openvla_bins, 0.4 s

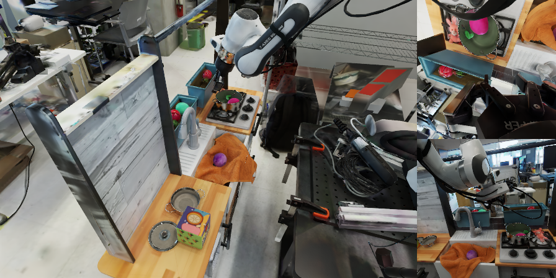R 30 -229 1045, -26 48 84, -15 84 -52, 64. Camera 883, 1 -75 -66

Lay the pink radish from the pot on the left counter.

152 123 155 119 124 110 185
